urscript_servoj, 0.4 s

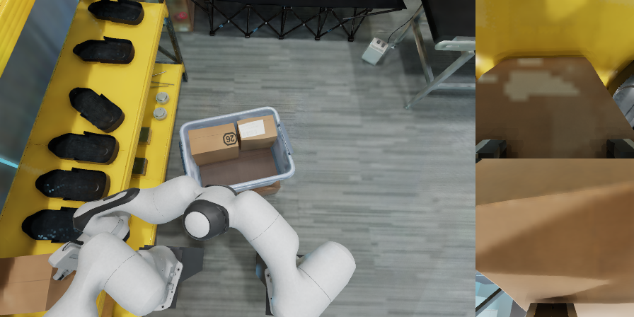R joints 46 80 56 -77 63 132 0, -46 538 177, -83 54 11, -14 -2 -99, 0. L joints -34 -67 110 -85 46 77 17, -82 820 190, 12 -55 -83, 99 15 4, 70. Camera 72 -49 1120, 33 2 -94, 6 -100 0
servoj([0.7981, 1.3995, 0.9797, -1.3386, 1.0926, 2.3101, 0.0022]) # right
rq_move(255) # right
servoj([-0.5911, -1.1684, 1.9178, -1.4847, 0.8013, 1.3482, 0.2904]) # left
rq_move(26) # left

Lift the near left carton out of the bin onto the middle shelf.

servoj([0.7536, 1.3817, 0.9840, -1.4018, 1.1043, 2.3298, -0.0304]) # right
servoj([-0.6536, -1.1856, 1.9441, -1.3929, 0.8051, 1.2916, 0.3199]) # left
